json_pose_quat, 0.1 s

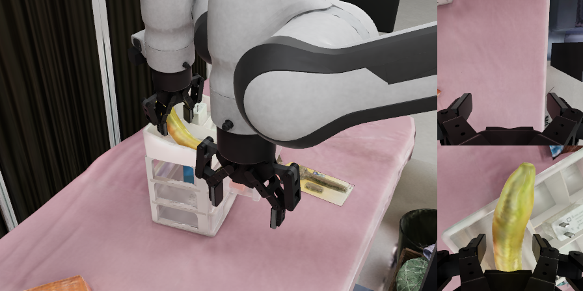R 611 17 247, 11 -15 -98, -35 -93 10, 54. L 332 246 309, -1 -1 -100, -100 1 1, 85. Camera 114 689 760, 42 -71 -57, -87 -50 -1
{"right": {"position": [0.611, 0.017, 0.247], "rotation": [0.063, 0.980, -0.175, 0.067], "gripper": 0.054}, "left": {"position": [0.332, 0.246, 0.309], "rotation": [0.008, 0.705, -0.709, 0.002], "gripper": 0.085}}

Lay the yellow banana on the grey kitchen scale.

{"right": {"position": [0.613, 0.018, 0.247], "rotation": [0.064, 0.980, -0.176, 0.066], "gripper": 0.014}}
